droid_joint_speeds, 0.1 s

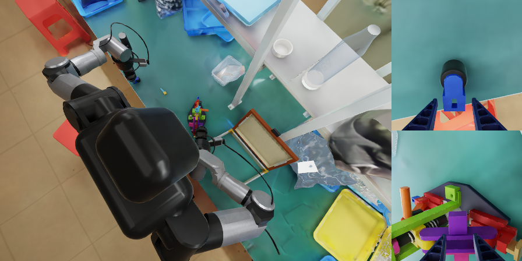R joints -61 -39 97 -124 4 56 78, 273 67 87, 49 52 -70, -45 -54 -71, 30. L joints 25 63 14 -91 67 72 119, 132 562 39, -1 1 -100, -25 -97 0, 39. Camera 118 -109 1044, 13 19 -97, 81 -58 0

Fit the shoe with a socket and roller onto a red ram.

[0.00, 0.00, 0.00, 0.00, 0.00, 0.00, 0.00, 0.71, -0.06, -0.04, -0.07, 0.07, -0.05, -0.05, 0.02, 0.62]
